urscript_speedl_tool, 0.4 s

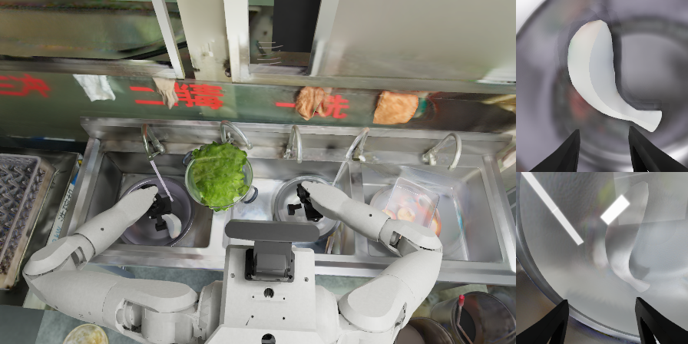R 253 1406 464, 27 95 -16, -8 18 98, 56. L -406 1416 470, 3 100 -4, -96 2 -26, 42. Camera 1310, 0 90 43, 100 0 0

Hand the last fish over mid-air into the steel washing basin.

speedl(in_tool([0.000, 0.000, 0.000, 0.00, 0.00, 0.00]), a=5) # right
rq_move(96) # right
speedl(in_tool([0.004, -0.006, 0.045, 0.13, 0.12, -0.24]), a=5) # left
rq_move(27) # left
